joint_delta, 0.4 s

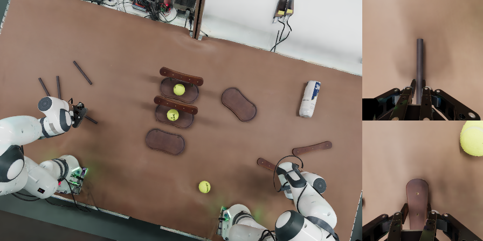R joints -1 12 -26 -158 29 167 44, 315 -733 16, 0 1 -100, -99 15 0, 41. L joints -20 5 15 -166 -36 169 135, 316 536 17, -3 -9 -100, -97 25 0, 14. Camera 367 -64 1436, 6 1 -100, 28 -96 1

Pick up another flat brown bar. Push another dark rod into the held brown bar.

R500500500499500501500460 L500500500500500500500486
